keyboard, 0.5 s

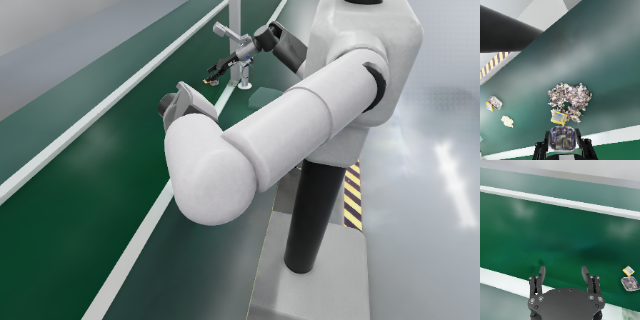R -120 523 1082, -82 57 2, 2 -1 100, 70. L -94 574 602, 8 94 34, -69 30 -66, 50. Camera 663, 0 67 74, 100 0 0

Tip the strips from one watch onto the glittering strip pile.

L> d9 s2 i25 e20 j11 x11
